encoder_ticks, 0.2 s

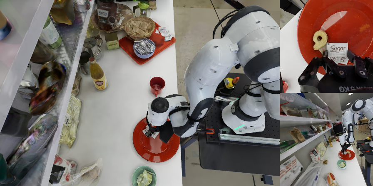R joints 3 27 6 -144 -11 171 54, 441 100 19, 0 1 -100, 57 82 1, 61. Camera 496 369 1008, 3 -45 -89, -100 -8 0
2085,2359,2118,413,1923,3993,2667,61

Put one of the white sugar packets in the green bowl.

2122,2279,2152,423,1948,3903,2708,48
